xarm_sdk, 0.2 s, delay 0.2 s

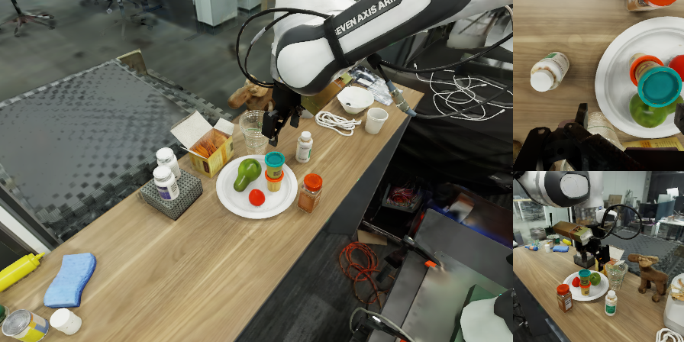R 581 -47 158, 3 -1 -100, 0 100 -1, 79. Camera 285 415 644, 42 -51 -75, -77 -64 0
arm.set_servo_cartesian([580.9, -47.1, 158.3, -179.7, 1.7, 180.0])
arm.set_gripper_position(816)

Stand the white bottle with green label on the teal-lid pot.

arm.set_servo_cartesian([571.9, -147.9, 140.7, -179.9, -0.1, 180.4])
arm.set_gripper_position(808)
